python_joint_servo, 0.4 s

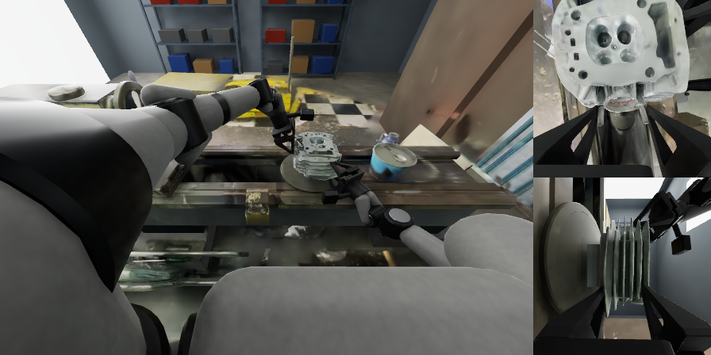R joints 18 57 -9 -129 -54 -2 10, 513 -161 94, 88 48 0, -1 1 100, 52. L joints -67 9 -56 -54 8 18 -72, 612 -30 126, -7 -44 -89, -99 13 1, 71. Torso joints 704. Base. Camera 64 59 518, 70 0 -72, 0 -100 0
right.servo_j([0.313, 1.002, -0.149, -2.245, -0.936, -0.034, 0.175])
right.gripper.move(0.052)
left.servo_j([-1.166, 0.156, -0.972, -0.938, 0.136, 0.320, -1.263])
left.gripper.move(0.071)
torso.move(0.704)
base.move(0.000, 0.000, 0.000)

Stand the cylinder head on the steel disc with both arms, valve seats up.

right.servo_j([0.330, 0.962, -0.140, -2.227, -0.952, -0.050, 0.155])
right.gripper.move(0.012)
left.servo_j([-1.152, 0.148, -0.979, -0.926, 0.121, 0.311, -1.248])
left.gripper.move(0.030)
